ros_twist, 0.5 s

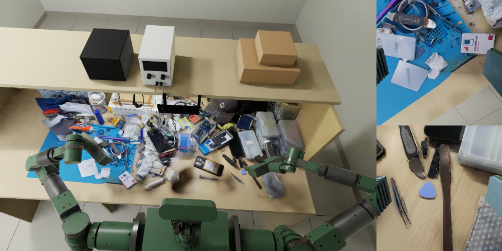R 398 -340 108, 44 24 -87, 46 -89 -1, 86. L 356 404 229, 27 -3 -96, -65 -75 -15, 86. Camera -108 11 1195, 56 0 -83, 4 -100 3

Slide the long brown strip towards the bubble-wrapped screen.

right_twist: {linear: {x: -0.008, y: -0.024, z: -0.060}, angular: {x: -0.18, y: 0.36, z: 0.01}}
right_gripper: {position: 0.033}
left_twist: {linear: {x: 0.000, y: 0.000, z: 0.000}, angular: {x: 0.00, y: 0.00, z: 0.00}}
left_gripper: {position: 0.086}
